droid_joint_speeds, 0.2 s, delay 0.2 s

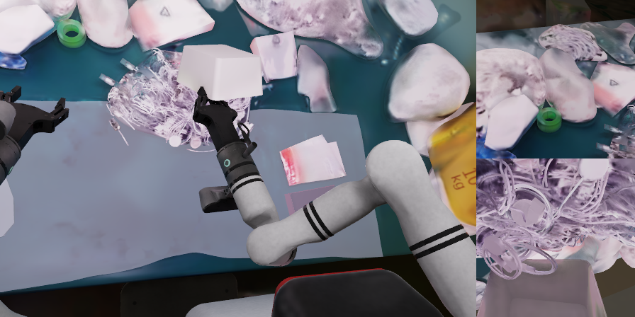R joints 89 110 -177 -94 3 93 -30, 451 40 213, 93 21 -31, -11 94 33, 12. L joints -9 -114 47 115 131 90 -151, 419 328 225, 78 -21 -60, -26 -97 0, 64. Camera 153 197 858, 24 -30 -92, -8 -95 29

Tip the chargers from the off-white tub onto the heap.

[-0.84, -0.55, -0.02, -0.58, -1.17, -0.55, -0.71, 1.00, 0.00, 0.00, 0.00, 0.00, 0.00, 0.00, 0.00, 0.00]
